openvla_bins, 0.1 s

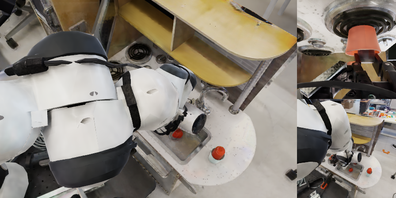R -25 -27 966, -52 -28 81, -78 53 -32, 27. Camera 897, 0 -50 -87

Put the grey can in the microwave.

128 128 128 128 128 128 0
